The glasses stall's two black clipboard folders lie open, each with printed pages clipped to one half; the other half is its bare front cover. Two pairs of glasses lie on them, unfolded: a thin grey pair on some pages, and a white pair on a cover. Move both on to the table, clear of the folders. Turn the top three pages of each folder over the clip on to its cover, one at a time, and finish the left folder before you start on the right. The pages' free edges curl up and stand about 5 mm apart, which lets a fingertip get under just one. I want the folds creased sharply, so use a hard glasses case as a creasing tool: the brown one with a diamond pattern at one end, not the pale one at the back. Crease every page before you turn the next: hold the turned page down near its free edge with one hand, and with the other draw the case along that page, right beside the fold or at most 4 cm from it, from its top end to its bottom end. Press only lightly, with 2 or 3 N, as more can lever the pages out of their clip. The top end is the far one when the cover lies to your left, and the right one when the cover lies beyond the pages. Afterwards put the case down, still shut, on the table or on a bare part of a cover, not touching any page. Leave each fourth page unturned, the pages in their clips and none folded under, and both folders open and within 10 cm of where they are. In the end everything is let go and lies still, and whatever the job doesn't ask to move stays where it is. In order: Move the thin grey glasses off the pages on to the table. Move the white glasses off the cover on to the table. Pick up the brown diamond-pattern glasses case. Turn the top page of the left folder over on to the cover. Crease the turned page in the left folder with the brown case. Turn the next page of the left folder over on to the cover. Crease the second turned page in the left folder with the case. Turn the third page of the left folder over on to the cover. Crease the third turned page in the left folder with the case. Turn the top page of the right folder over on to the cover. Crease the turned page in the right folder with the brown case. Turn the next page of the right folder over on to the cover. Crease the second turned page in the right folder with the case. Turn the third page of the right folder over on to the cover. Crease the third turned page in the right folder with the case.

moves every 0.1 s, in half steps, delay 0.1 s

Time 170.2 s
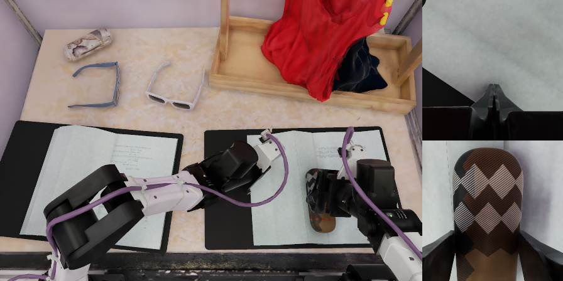C566 R558702301481582554597524498061 L523707321567561543555500416000

R485554363448490505490 L479530489491500512500
R487552369460494506490 L479530489491500512500
R491550373470498504490 L479530489491500512500
R493546373478504505490 L479530489491500512500
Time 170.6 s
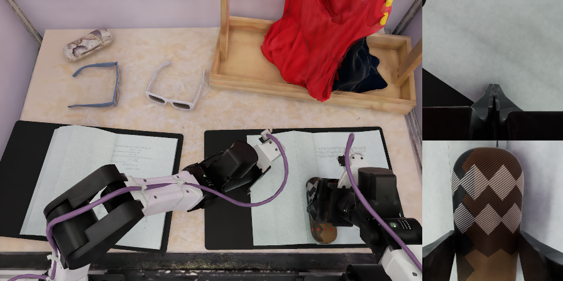C566 R557702295480583552597524500061 L523707321567561543555500416000

R495544374478506505490 L479530489491500512500
R496550390472506505490 L479530489493500512500
R497548414468506504490 L479530489493500512500
R496546432466504504490 L479530489491500512500
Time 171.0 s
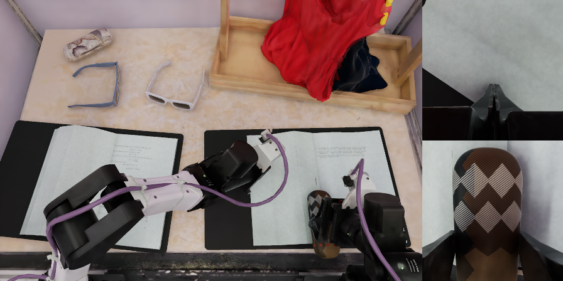C566 R557701287480578559597524501061 L523707321567561543554500416000

R495542436466504504490 L479530489491500512500
R495540438466504504490 L479530489491500512500
R495526438466504504490 L479530489491500512500
R495512438466504504490 L479530489493500512500
R495512438466504504490 L479530489493500512500
R495514446470502504490 L479530489491500512500
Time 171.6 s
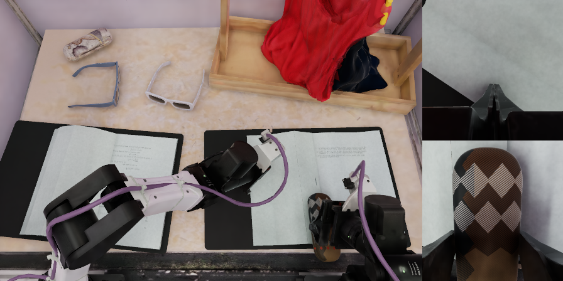C566 R557701284480580556597524500061 L523707321567561543554500416000

R494518456476502505490 L479530489491500512500
R494522460478502503490 L479530489491500512500
R500500500500500500490 L479530489493500512500
L479530489491500512500
L479530489491500512500
L479530489491500512500
L479530489493500512500
L479530489493500512500
L479530489491500512500
L479530489493500512500
L479530489493500512500
L479530489491500512500
L479530489491500512500
L479530489493500512500
R502468500 L475492487493500512500
R504434502 L473454485493500512500
R508402502 L469416482493500512500
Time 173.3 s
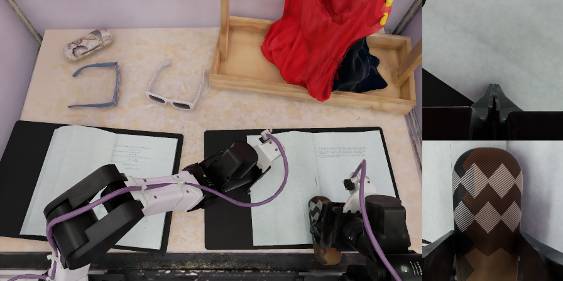C566 R557700283480581555597525499061 L523707321566562543554500416000

R506390500 L471378484496500508500
R496400496494496500490 L464352496500494500500
R491442485490494501490 L487356511509494488500
R487444487488496499490 L477346521513488483500
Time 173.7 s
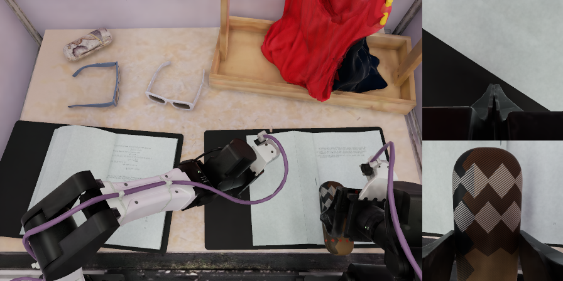C566 R559682287481579559597524498061 L514703315557573537554499416000

R466472500488498497490 L458374528515482481500
R445482517490500493490 L436396531513476483500
R434500535492504492490 L420412530515472483500
R460502536498516492490 L442428527513476483500
